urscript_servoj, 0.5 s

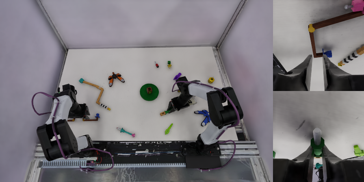R joints 15 99 51 -44 -14 83, 227 -163 15, -11 24 -97, -93 -38 1, 15. L joints 16 74 44 -59 -2 -71, 182 332 63, -1 4 -100, 100 -5 -1, 19. Camera -150 17 968, 48 2 -88, -1 -100 -3
servoj([0.2639, 1.7279, 0.8917, -0.7691, -0.2473, 1.4512]) # right
rq_move(212) # right
servoj([0.2835, 1.2962, 0.7712, -1.0326, -0.0426, -1.2342]) # left
rq_move(200) # left

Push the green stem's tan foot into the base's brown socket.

servoj([0.4289, 1.5938, 0.9955, -0.8003, -0.0414, 1.4138]) # right
rq_move(255) # right
servoj([-0.1253, 0.9817, 0.6529, -0.9783, -0.1862, -1.3292]) # left
rq_move(202) # left
